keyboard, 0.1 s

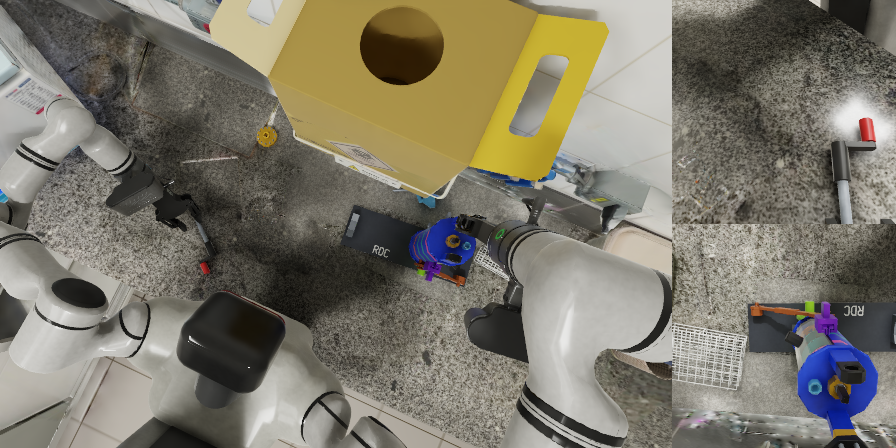R 213 559 59, 10 96 25, -95 3 30, 34. L -345 881 102, 32 83 -45, -88 8 -47, 34. Camera 933, 0 99 11, 100 0 0

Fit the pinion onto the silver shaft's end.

R> a2 x34 L> x1
